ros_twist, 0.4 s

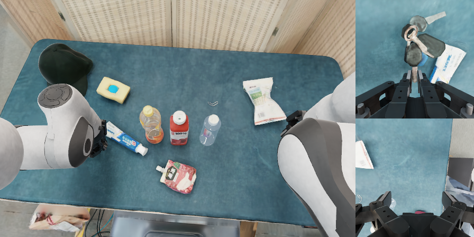R 327 -252 279, 0 0 -100, -100 -3 0, 85. L 369 275 74, 0 -1 -100, 99 -10 0, 9. Camera 150 2 813, 42 3 -91, 9 -100 0

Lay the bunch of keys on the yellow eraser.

right_twist: {linear: {x: 0.000, y: 0.000, z: 0.000}, angular: {x: 0.00, y: 0.00, z: 0.00}}
right_gripper: {position: 0.085}
left_twist: {linear: {x: 0.075, y: -0.015, z: 0.020}, angular: {x: 0.08, y: -0.04, z: -0.06}}
left_gripper: {position: 0.000}
